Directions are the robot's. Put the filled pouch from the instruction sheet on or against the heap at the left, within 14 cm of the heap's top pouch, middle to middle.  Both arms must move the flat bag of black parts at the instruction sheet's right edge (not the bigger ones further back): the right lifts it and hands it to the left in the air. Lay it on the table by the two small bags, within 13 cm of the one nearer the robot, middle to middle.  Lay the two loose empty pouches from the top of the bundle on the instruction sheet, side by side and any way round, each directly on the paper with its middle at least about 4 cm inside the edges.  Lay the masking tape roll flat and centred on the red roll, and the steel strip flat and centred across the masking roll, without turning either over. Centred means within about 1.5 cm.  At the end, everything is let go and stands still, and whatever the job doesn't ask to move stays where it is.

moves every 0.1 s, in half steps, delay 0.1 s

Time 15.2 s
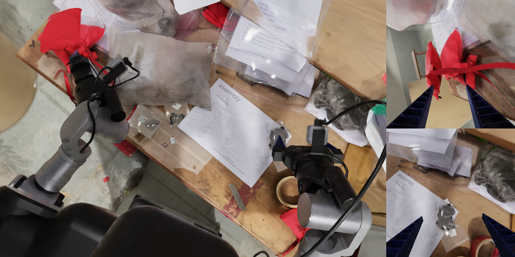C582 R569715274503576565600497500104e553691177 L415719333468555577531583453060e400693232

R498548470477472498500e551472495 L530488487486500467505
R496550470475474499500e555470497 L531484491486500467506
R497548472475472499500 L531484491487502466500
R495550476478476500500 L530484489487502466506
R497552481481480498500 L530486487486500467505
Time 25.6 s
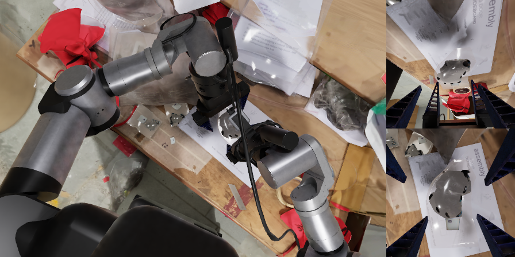C582 R530727277473590533576500565085e571677199 L521717287525591466581500558100e443656286

Re510490502 L511504490496494497500e495498503
Re512488501 L508504494497494499500
L508502494
L504502494
L502502495
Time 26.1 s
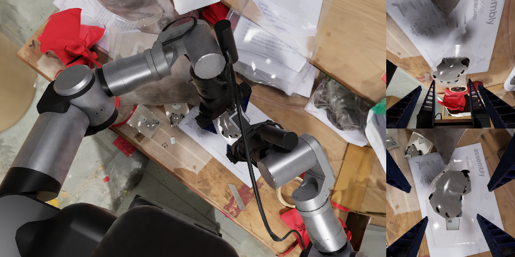C582 R530727277473590533576500565085e572675199 L523718286528589465578500562100e442656286

L502502495
L502502495
L500502496
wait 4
L506516495
L512528492
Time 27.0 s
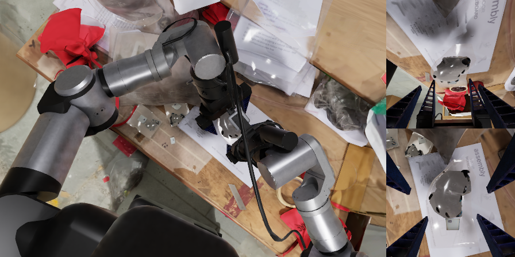C582 R530727277473590533576500565085e572675199 L523718285528589465578500562100e443657286

L508532494
L505526497
L504520496
L504518496
L504516498
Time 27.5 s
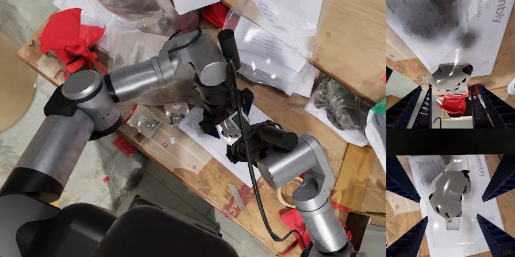C582 R530727277473590533576500565085e572675199 L525724283528589464579500562100e445659284

L502516499
L502514499
L501514497
L502510499500498500475
L500504500500498500475
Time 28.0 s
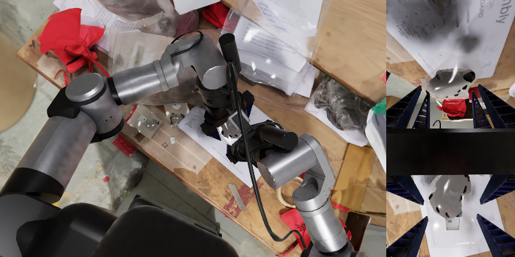C582 R530727277473590533576500564085e572675199 L526727283528589464578500562095e446660283

L499502503500500500485
L499500503500500500486
L499500503500500500486
L499500503500500500486
hold
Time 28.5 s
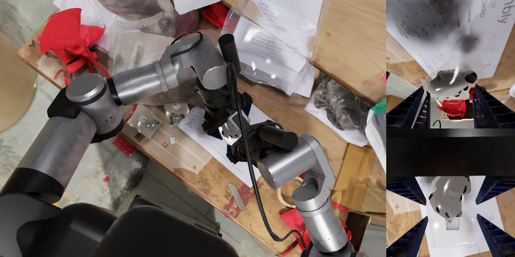C582 R530727277473590533576500564085e572675199 L526728282528589464578500562089e446661283

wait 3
R499498498500500500518
R499498498500500500518
R500500500500500500513
hold
hold
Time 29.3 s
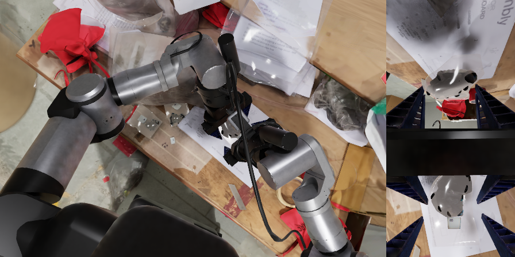C582 R529727277472590533576500565102e573675199 L526728283528589464578501562089e446661283

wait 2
R518478487
R532456475
R532456475
R532470466496512497500 L471504492
R538478452491524496500 L444508486
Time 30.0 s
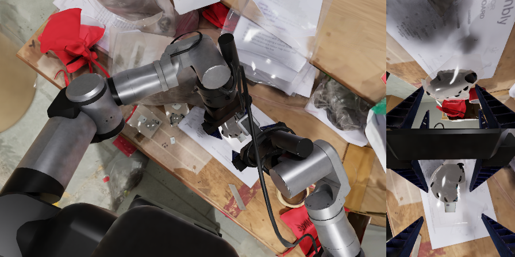C582 R535720272474591533578500563102e577671195 L525728283528589464578500562089e444661283

R527486464495516498500e528472475 L449510488
R528492462495518498493e530468471 L452508484
R537496448489526496493 L442508482
R527498455492518497495 L449510488
R530494458494520496494 L453510486
